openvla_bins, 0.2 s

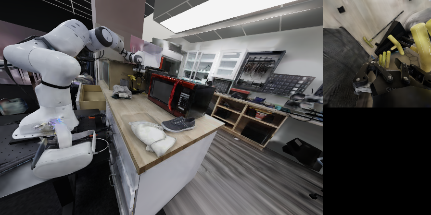R -290 -324 1161, -19 84 50, -98 -14 -14, 67. Camera 317, 19 -91 -36

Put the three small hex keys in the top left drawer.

125 139 135 129 129 129 196
